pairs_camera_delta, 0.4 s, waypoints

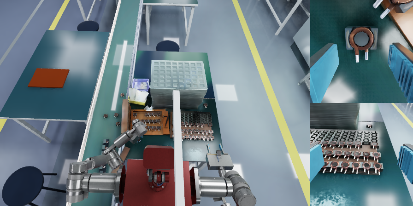R 398 291 1197, 0 -62 78, 100 1 0, 74. L -121 278 1362, -1 53 85, 63 -66 41, 50. Camera 1342, 1 -53 -85

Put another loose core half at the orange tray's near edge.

R: position x=+2 y=-1 z=-1 rotation rx=+0.1 ry=+0.0 rz=+0.0 | L: position x=+0 y=+6 z=+13 rotation rx=+0.2 ry=-0.1 rz=+0.7 grip=-1
